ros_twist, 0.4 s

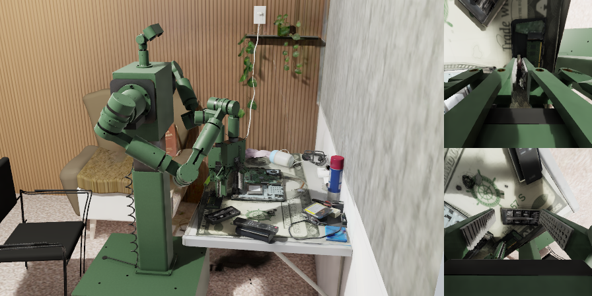R 404 -254 133, 0 0 -100, -71 -71 0, 79. L 330 -85 39, 0 -11 -99, -100 3 -1, 9. Camera 516 -1776 874, -10 93 -34, 99 10 0

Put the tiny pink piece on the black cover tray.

right_twist: {linear: {x: 0.000, y: 0.000, z: 0.000}, angular: {x: 0.00, y: 0.00, z: 0.00}}
right_gripper: {position: 0.080}
left_twist: {linear: {x: -0.002, y: -0.001, z: -0.015}, angular: {x: 0.00, y: 0.00, z: 0.00}}
left_gripper: {position: 0.003}
